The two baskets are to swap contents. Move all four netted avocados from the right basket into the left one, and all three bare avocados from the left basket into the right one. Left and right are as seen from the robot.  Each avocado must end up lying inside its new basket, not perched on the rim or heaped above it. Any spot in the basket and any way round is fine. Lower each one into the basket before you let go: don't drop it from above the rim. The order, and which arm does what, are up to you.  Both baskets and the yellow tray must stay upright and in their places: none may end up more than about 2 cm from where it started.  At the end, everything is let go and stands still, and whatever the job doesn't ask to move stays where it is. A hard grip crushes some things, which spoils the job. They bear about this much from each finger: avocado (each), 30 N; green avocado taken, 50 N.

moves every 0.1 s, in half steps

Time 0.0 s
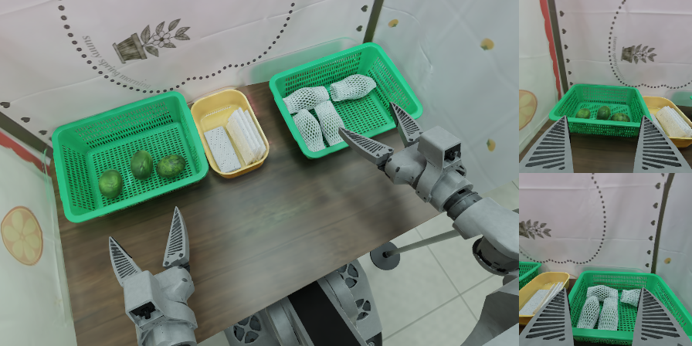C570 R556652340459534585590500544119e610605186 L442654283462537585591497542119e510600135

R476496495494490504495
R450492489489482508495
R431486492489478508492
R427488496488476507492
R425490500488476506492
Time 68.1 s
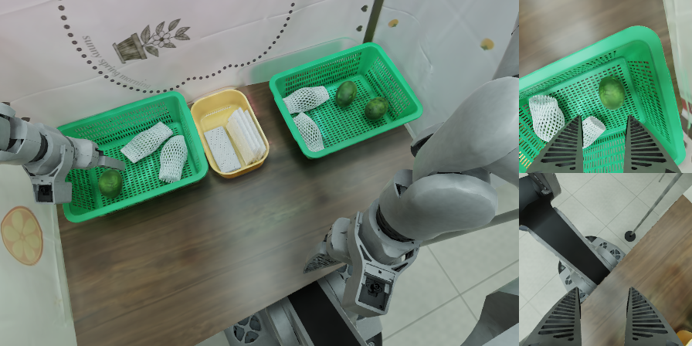C570 R530654256486597479407495537083e585554336 L406683324502597524400502503075e414553238

L490498475497490501500
L493496483498492499500
L493498486500492500500
L494498488500494500500
L498498490498494499500
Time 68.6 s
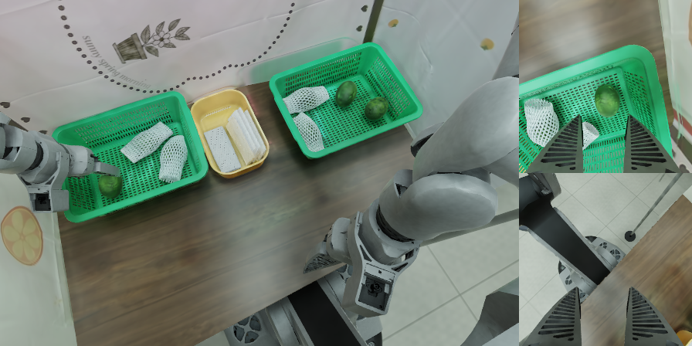C570 R530654256486597479407495537083e585554336 L403683320500597523400501497075e413553235

L498498490
L495498491500496500500
L494498490500494500500
L499500493
hold
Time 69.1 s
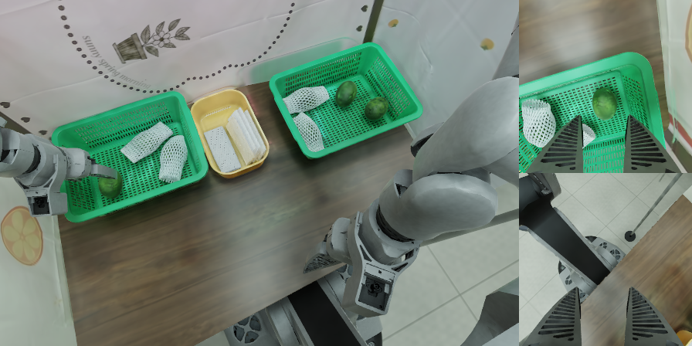C570 R530654256486597479407495537083e585554336 L402683319499597523400501494075e413553234

hold
hold
hold
hold
hold
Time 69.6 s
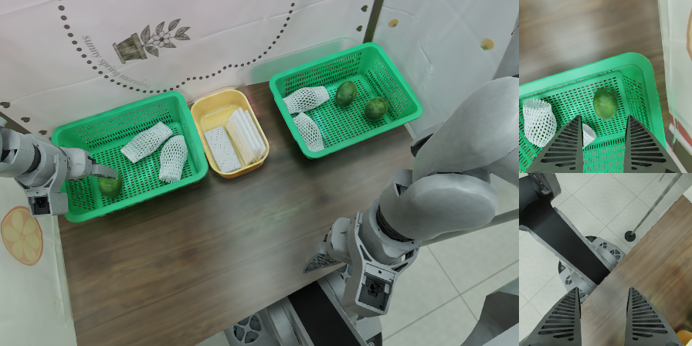C570 R530654256486597479407495537083e585554336 L402683318499597523400501493075e413553234

hold
L499522502496500500500
L498546504490500502500
L502564505491500500500
L506570507
L504568506
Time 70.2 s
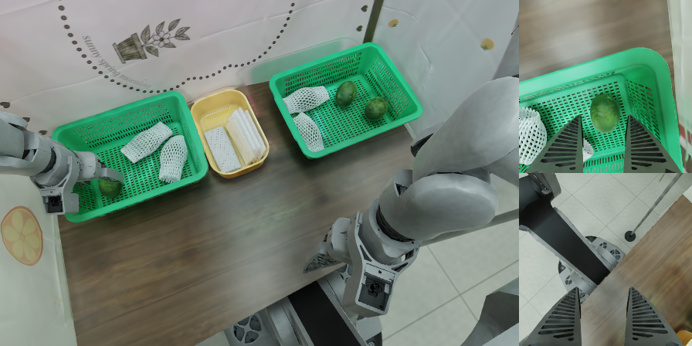C570 R530654256486597479407495537083e585554336 L402694319499598518400501493075e415557242

L499562506
L499548506499500502495
L498536504499500502495
L498518504499500502492
L500508504500502500492
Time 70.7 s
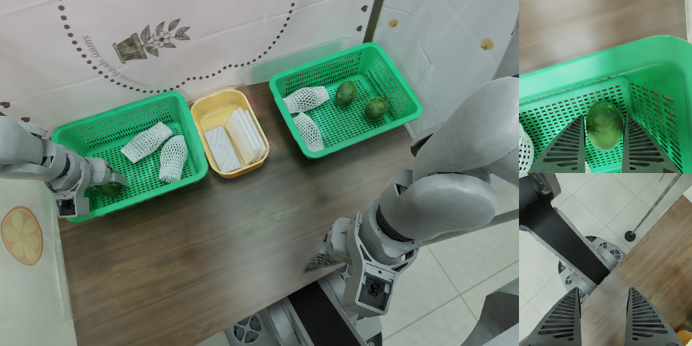C570 R530654256486597479407495537083e585554336 L402703320498599517400500492068e416562247

L500502504500502500492
L499502502502500501492
L499502502502500501492e496506494
L499502502500500500495
L498504499500500500495
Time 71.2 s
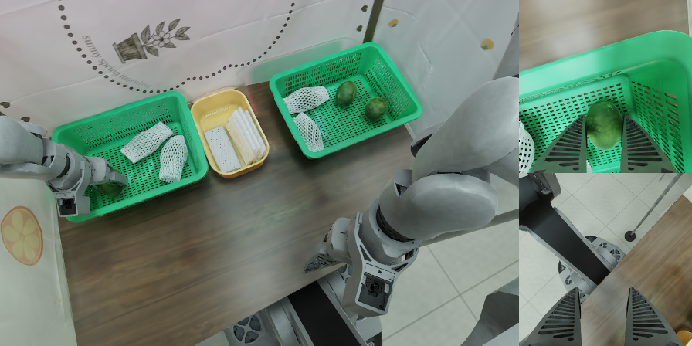C570 R530654256486597479407495537083e585554336 L402703320499598517400500492061e416563246

L498480499500502500506
L500458500
L508426506
L516406512
L525396516
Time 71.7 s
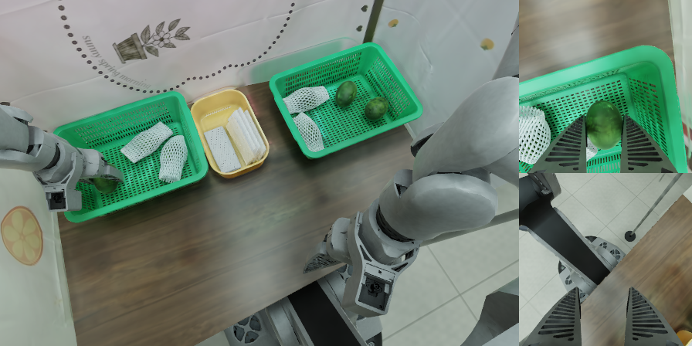C570 R530654256486597479407495537083e585554336 L405689320499599516400500493061e416556243

L528398516
L534400516
L538402518
L524438514
L508474511
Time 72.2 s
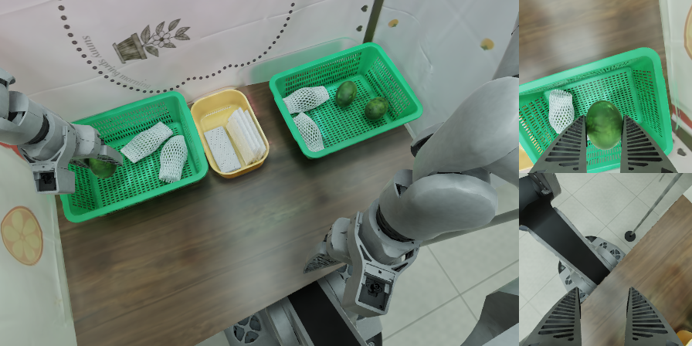C570 R530654256486597479407495537083e585554336 L411671322499599517400500493061e416547240

L503492504
L503494504
L503494504
L505496504
L503496504
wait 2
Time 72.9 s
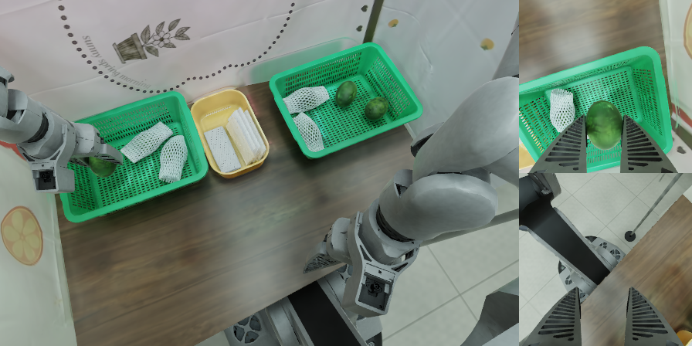C570 R530654256486597479407495537083e585554336 L411670323499598517400500493061e417547240

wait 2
L530500507
L558500514
L572502521
L568500524502500501500
L565498522
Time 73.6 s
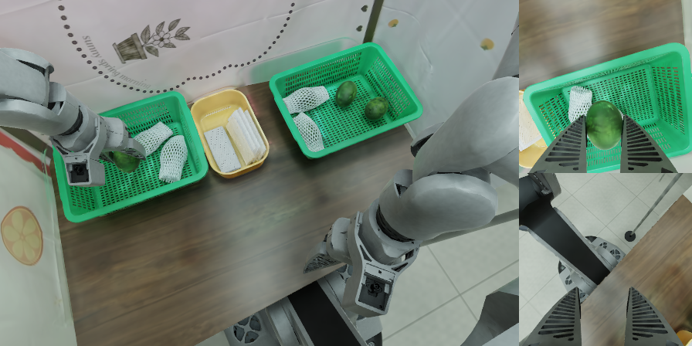C570 R530654256486597479407495537083e585554336 L426670326500599517400501493061e418546243

L565498522504498500500
L568500524
L565500522
L568500521503500499500
L570500520505498498500
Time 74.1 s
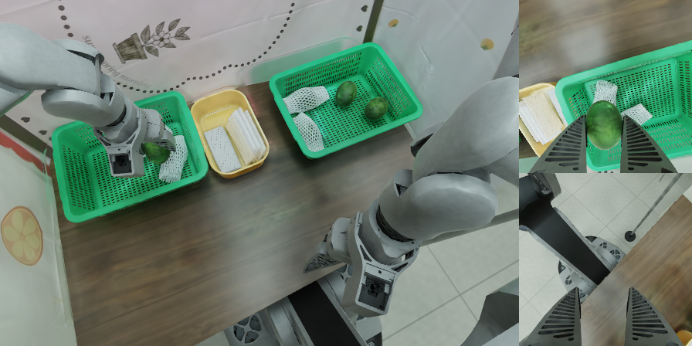C570 R530654256486597479407495537083e585554336 L443670331500598519400502491061e421545248

L568502519
L568502519504498497500
L570502520e508514521
L568502519504498497500e506516520
L569510513
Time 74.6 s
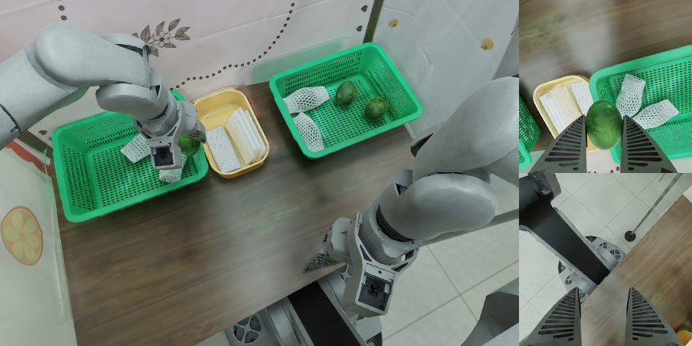C570 R530654256486597479407495537083e585554336 L460670335502598522401504490061e424546253

L572506516504498497500
L570502520
L569502517504498497500
L573502519505498498500e516516527
L571502518e516520527
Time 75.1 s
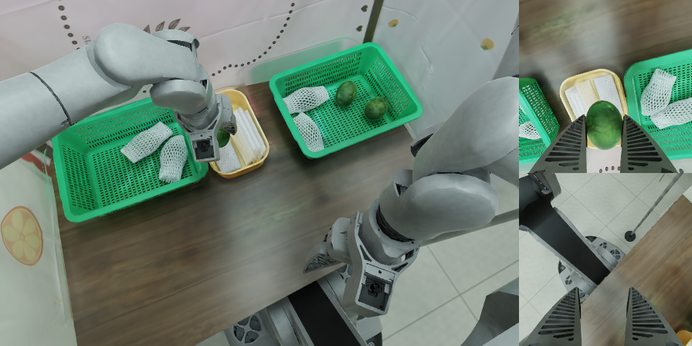C570 R530654256486597479407495537083e585554336 L476669340503597526401506489061e428547259

L571506514502498496500
L573506515
L567504517504498497500
L571502518
L574504517504498497500
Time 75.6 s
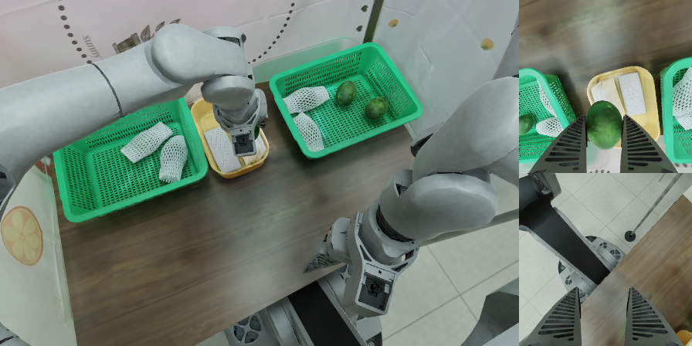C570 R530654256486597479407495537083e585554336 L493670344505596527401509488061e434550267

L571502518504498497500
L569504517504496497500
L570502520
L569502517504498497500
L571502518
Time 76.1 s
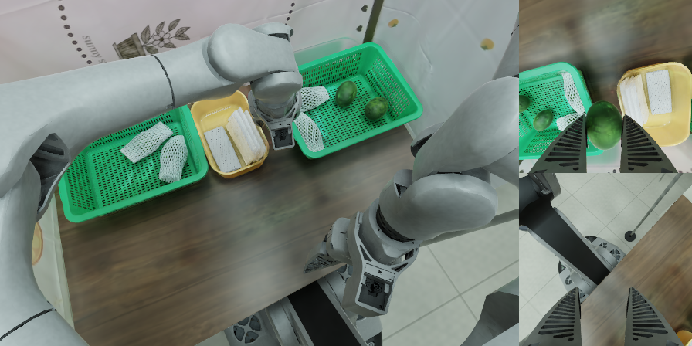C570 R530654256486597479407495537083e585554336 L512670349507595530402512486061e444553276

L571502518504498497500
L571502518504498497500
L569504517504498497500
L573504519504496497500e557500525
L570506516502496496500e558498523
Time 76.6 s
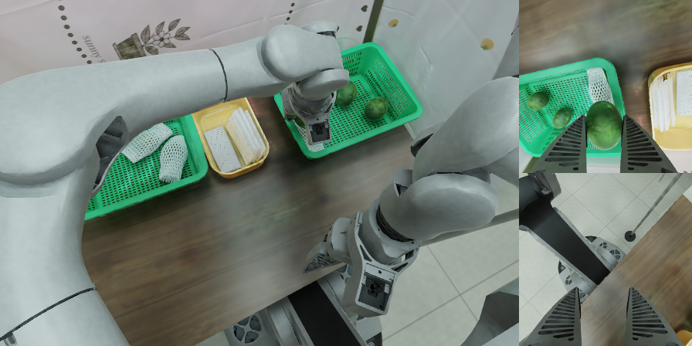C570 R530654256486597479407495537083e585554336 L529670353509594533402514484061e456555282

L570506520504498497500
L571510523504498497500
L571512518504500495500
L572518516
L570524520504498497500
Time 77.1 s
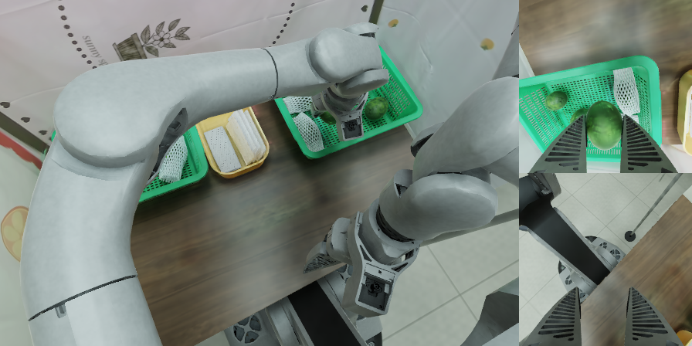C570 R530654256486597479407495537083e585554336 L546673357510593535403517484061e469558286

L568526519
L560538518
L556550518504500500500
L551552513
L539558507
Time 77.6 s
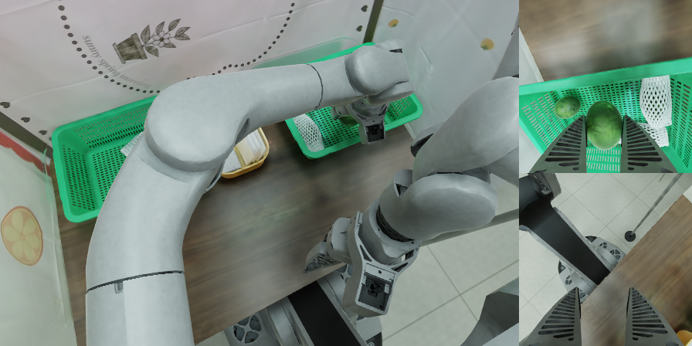C570 R530654256486597479407495537083e585554336 L558682361511593536403518483061e483566288

L525568508
L517562506
L511554501e511552496
L504550500e502552496
L501548494
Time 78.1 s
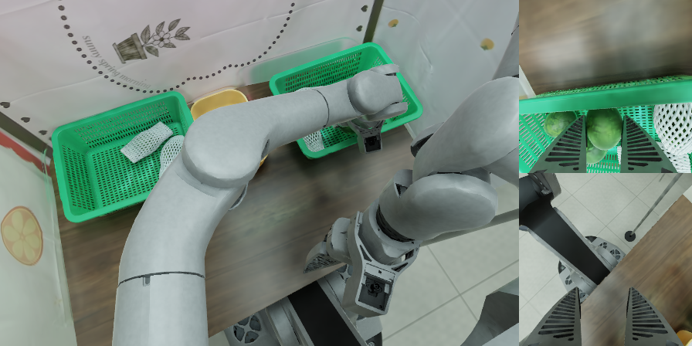C570 R530654256486597479407495537083e585554336 L562697362511592537403518483061e489577287

L499534497
L502516501501500498514
L501506503503500499514
L497502505502500501509
L497502505
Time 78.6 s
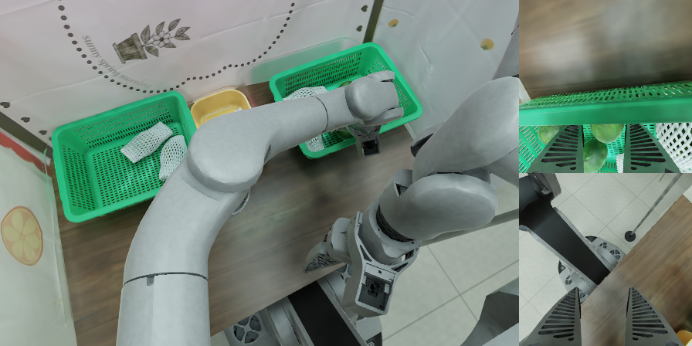C570 R530654256486597479407495537083e585554336 L562700362511592537403519482074e490580287

L498502504
hold
L495478496
L494454490
L484422492e444470506
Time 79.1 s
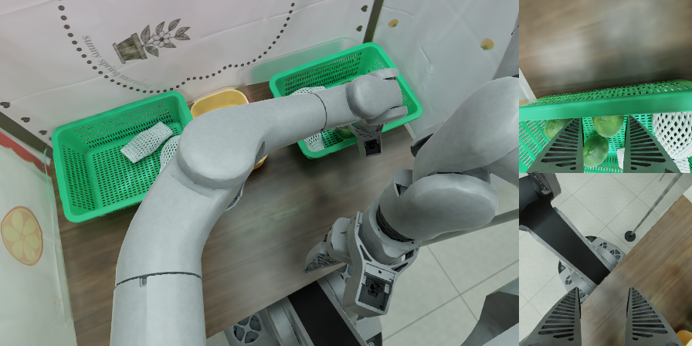C570 R530654256486597479407495537083e585554336 L562694360511592536403518484074e486577288

L479406488e438462504
L473404487
L471402486
L453430502493492506500
L438462515487488509500e505444498
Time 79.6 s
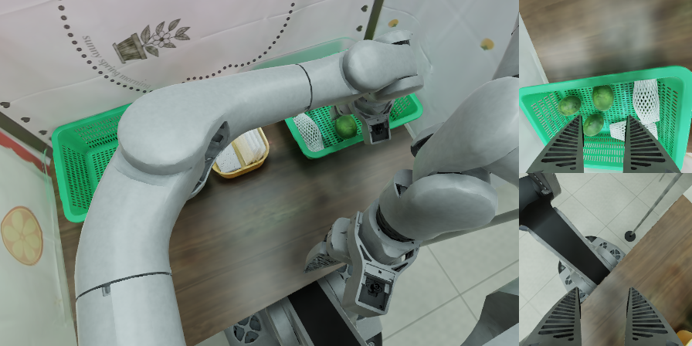C570 R530654256486597479407495537083e585554336 L554675357508594533403516480074e476567288

L442478519487490509500e517448497
L470480517496496505500
L476492513496496503500
L472502509492494503500
L469502510493494506500e528476498
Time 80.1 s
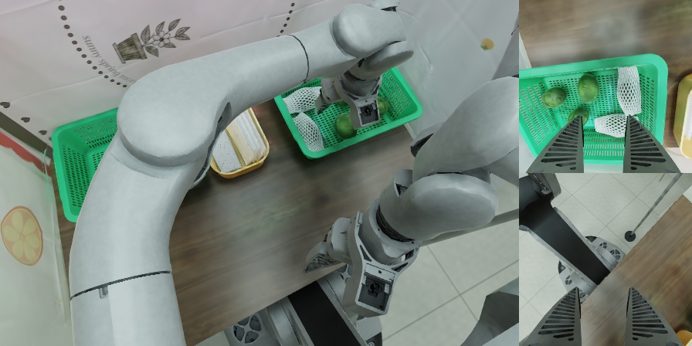C570 R530654256486597479407495537083e585554336 L546673360503596527404510474074e479561288

L477502507493494506500e530472497
L485490513
L489496508497498501500
L489500504496498503500
L488500503e519486498
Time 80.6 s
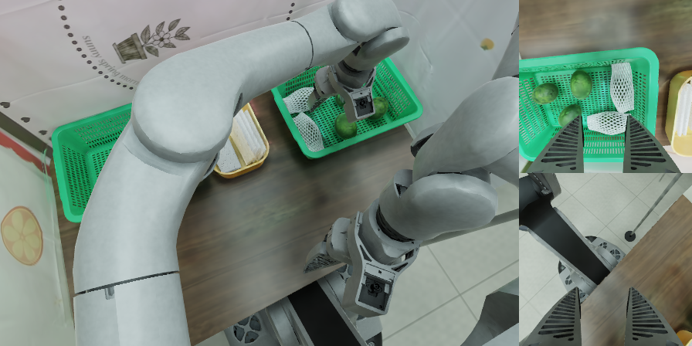C570 R530654256486597479407495537083e585554336 L542674362499597524404507471074e483558287

L489502499495498502500e520484496
L492494507
L496496505499498502500
hold
hold
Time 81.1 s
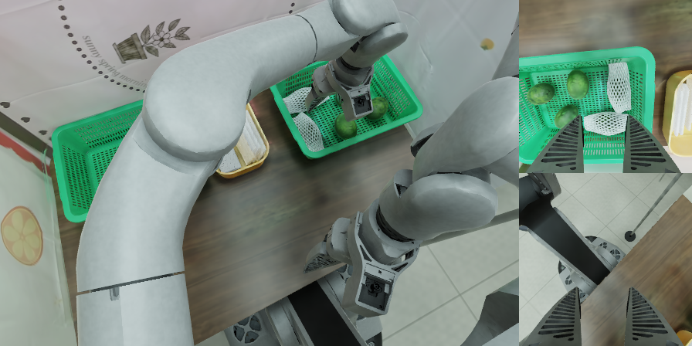C570 R530654256486597479407495537083e585554336 L540674362498597523405505471074e486557287

hold
hold
hold
hold
hold
L498498477498496499495
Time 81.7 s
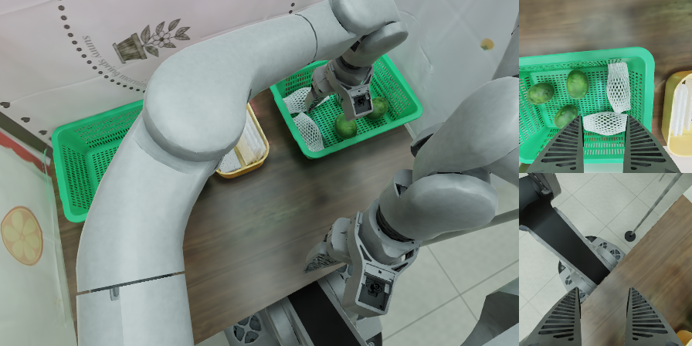C570 R530654256486597479407495537083e585554336 L540673362498597523405505470074e486557287

L498496453498496499495
L496504443499494502500
L497512441498490504500e491476496
L496536454497488505500e512492499
L499548473498490504500
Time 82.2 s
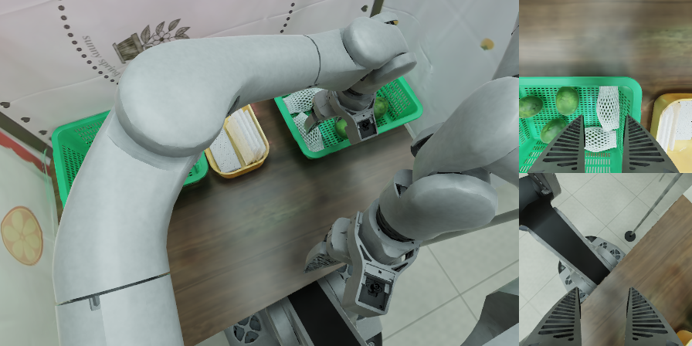C570 R530654256486597479407495537083e585554336 L538678349493598520408501462068e483554287

L503560484497492501500
L505564489497492501500
L505558498
L506552501
L503544504
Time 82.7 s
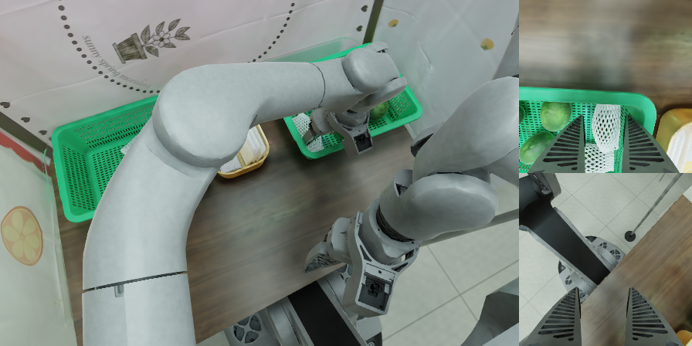C570 R530654256486597479407495537083e585554336 L538691348491598519410500457068e487562287

L501540503
L501534507
L500528509
L499526517
L497526525
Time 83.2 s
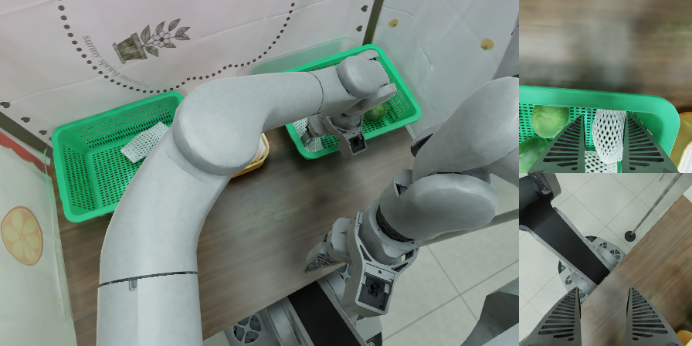C570 R530654256486597479407495537083e585554336 L537698351491598519410500457068e490568288

L493524532
L492524536
L492518531
L495514524
L498508513500502500495
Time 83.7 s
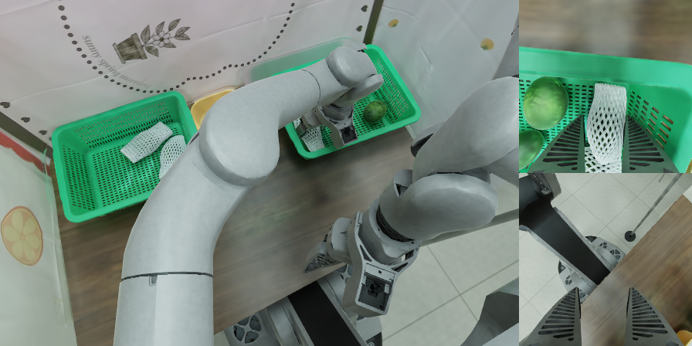C570 R530654256486597479407495537083e585554336 L535702358491598518410500457067e495573287

L502504505500502500495e498516499
L502502501500502500492e493512501
L500506496500502500492
L498504499499502502492
L497502501500500500492
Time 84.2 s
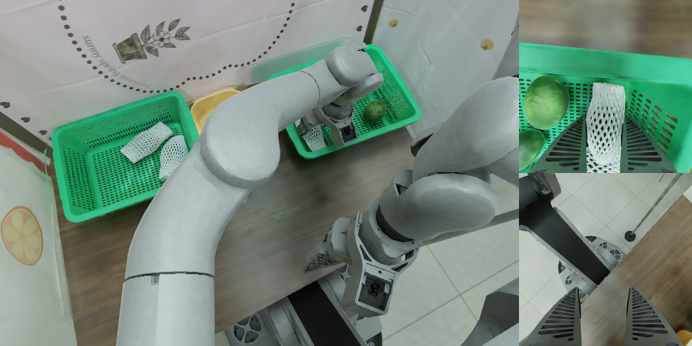C570 R530654256486597479407495537083e585554336 L535702359491598519409500457061e495575287

L501502498500500500495
L501502498500500500495
L502484501500502500506
L503468504
L501458507
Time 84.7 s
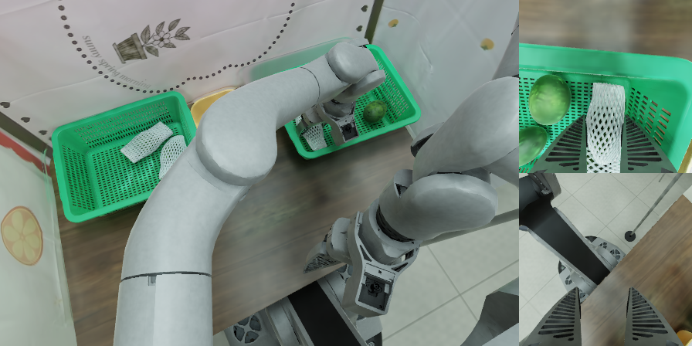C570 R530654256486597479407495537083e585554336 L535699359491598519409500458061e493573287

L501460507
L500460504
L498458504
L491450505
L488442506
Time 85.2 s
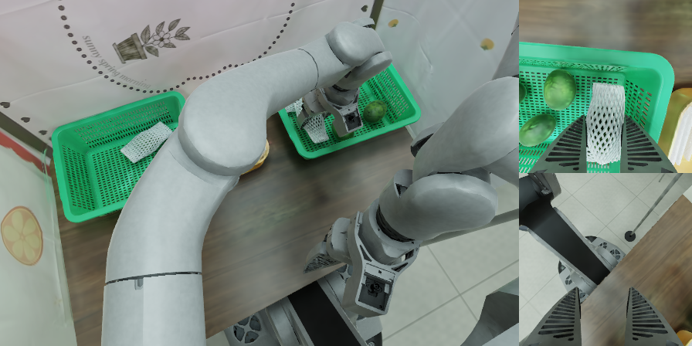C570 R530654256486597479407495537083e585554336 L534689360491598518409500458061e490566287

L480432504
L476426504
L465418503
L462414502
L474444503
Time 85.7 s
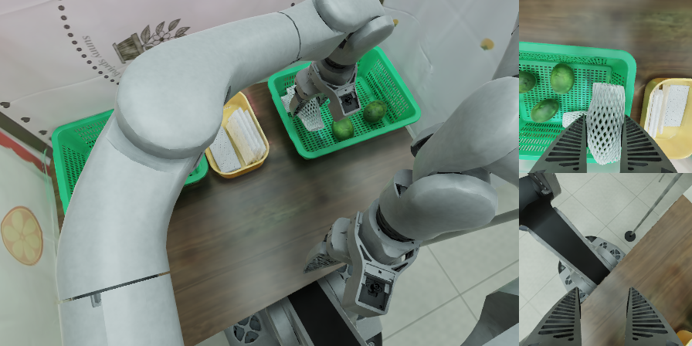C570 R530654256486597479407495537083e585554336 L529673359491598518409499458061e481555287

L488476506e498476495
L500494500e508488497
L505494504
L505496503
L504498500
L504498502
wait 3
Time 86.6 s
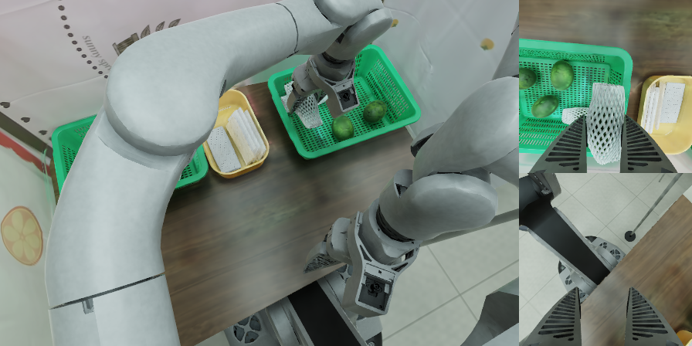C570 R530654256486597479407495537083e585554336 L527670360491598519409500458061e480552286

hold
L476500495
L450500489
L426500489
Re515484496 L420498491502502501500e454462485
Re516480494 L418498492502504501500e458460482
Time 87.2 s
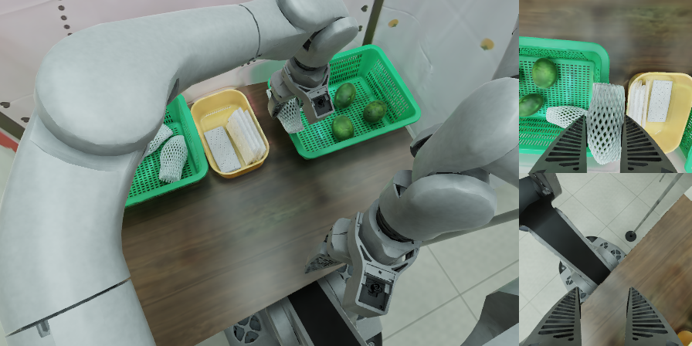C570 R531654256487597479407495537083e584552335 L514671357492598519409500459061e470547284

R496496503 L423490490502506501500
R510498525504504486495 L424496488500508500500
R518498551510508474495 L421498489500508500500
R518500569515512467492e450438479 L420500486500508500500
R521500572518512467493e443430471 L420500486500510500500
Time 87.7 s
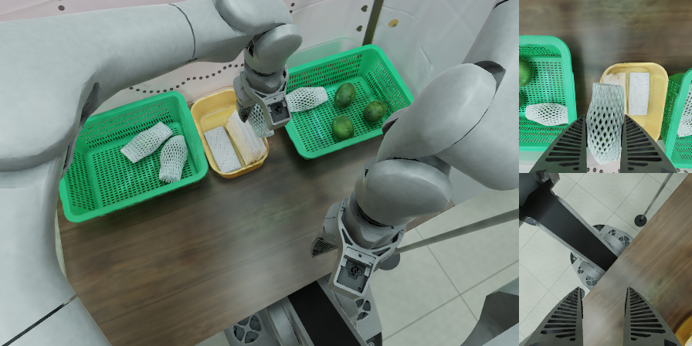C570 R535654265503599485410510543074e578546333 L497670353495598519406502465061e457542279

R514498578524512469495 L420498486500510500500
R518500579524514469500 L420498486500510500500
R521502577524514469500 L421500485500510500500
R518502579524514472500e439446456 L421500485500510500500
R515504580528516473500e440442449 L421500485500510500500
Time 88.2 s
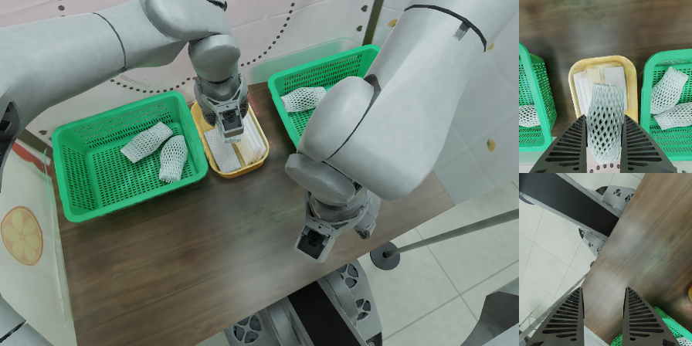C570 R540654283529596502421523557071e563536326 L479670350497598520404503473061e446540272

R507502583528516478500 L421500485500510500500
R510504582527516480500 L422500483500510500500
R511506583528516482500e450474456 L422500483500510500500e451510468
R510508582528514487500e453470454 L419500484500510500500e454514467
R500506584528514491500 L421506480500508500500
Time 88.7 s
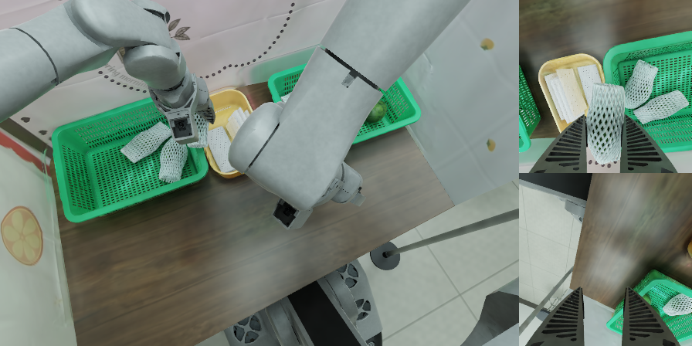C570 R542656302544588518433519571071e550531317 L461669347500598521402504482061e435541265

R501508582526516492500 L421506480500508500500
R504510584525516494500 L421504480500510500500
R506514580522514500500e479484470 L420502482499510502500
R504514580521514501500e484474468 L421502480497508501500
R491510584521512508500 L418504481500508500500e471518473
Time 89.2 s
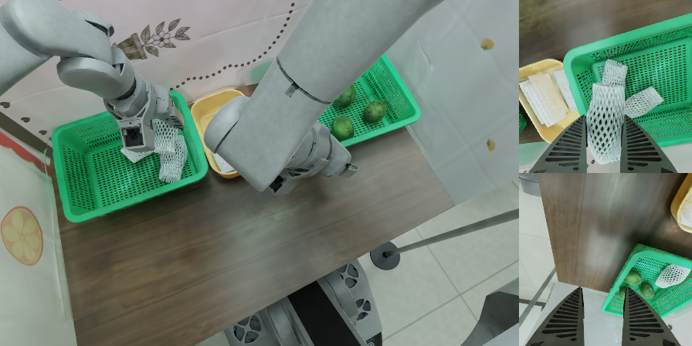C570 R543659318549583527442508581071e545531312 L445670344502598521401505490061e429542259

R494512583517512510500 L418504481500508500500e467520471
R497514581514514513500 L422510474498508499500
R498518579510514516500e525478503 L422512474498508499500
R499520577507514519500e536474508 L423512476498508499500
R492514582507512523500 L424514477498508499500
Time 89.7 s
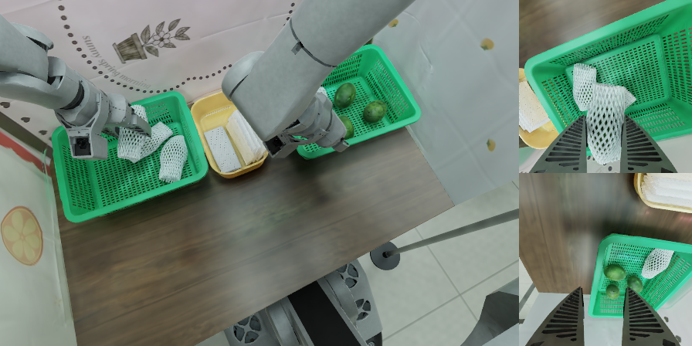C570 R543664336544585530451494587071e549529314 L427670340505597522400506498061e424545253

R494514583504512524500 L426518478498508499500
R496514582500512524500 L426520478500508500500
R497516581496510527500 L426528478499506502500
R499518577493510530500 L426532483500506500500
R501516573487510532500 L434540484
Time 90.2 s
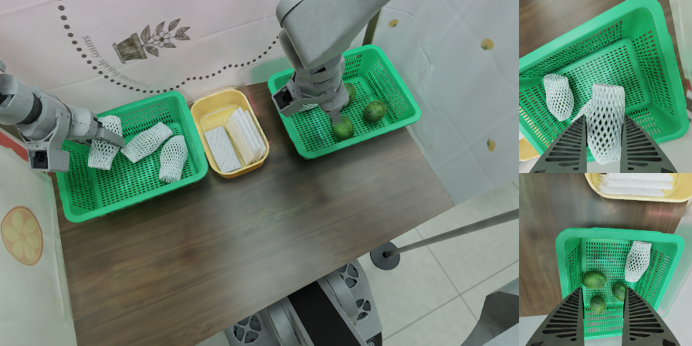C570 R541669356525594524461487591071e570529324 L408675336508597522400507506061e422549252

R502514576485510533500 L438546486500504500500
R499514577485510533500 L449558487
R499514577482508533500 L456566490
R501508549490506522500e577534515 L476546491
R505508540489504519500e572544512 L485544490
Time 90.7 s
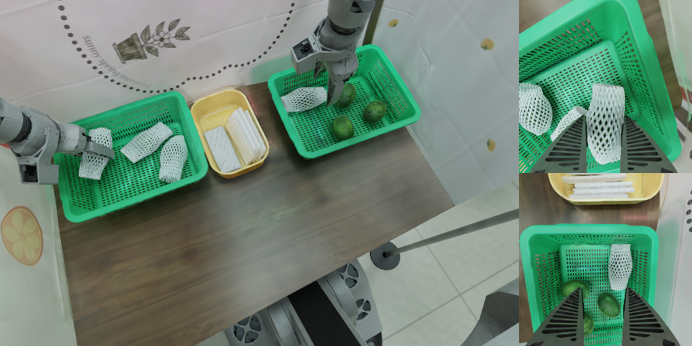C570 R540673371504599511468491594071e592535329 L399686334509597522401508507060e422556255

R508512539484504519500 L489548495
R512514545486504520500 L488552492
R510508531491502514500 L493536492499504502500
R510506525493502510500e536536504 L493528492
R510506525493500510500e533540505 L494528495
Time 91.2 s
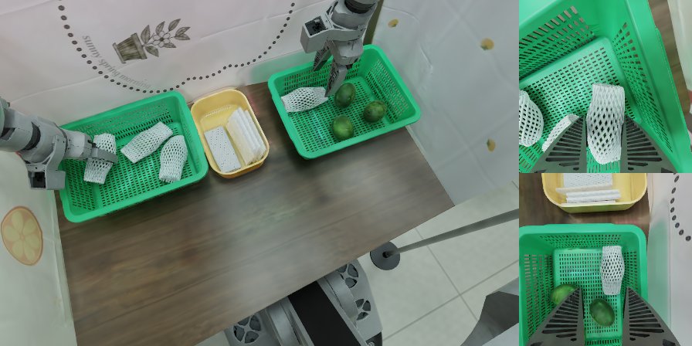C570 R541675379491600502470496595071e602544331 L398694334509597523401507508060e423561257

R512508521491502509500 L494528493
R509506518494500508500 L496524494
R506502516497500507500 L494520493
R507502514495500506500 L494518495
R507502514496500505500e513524502 L494516495
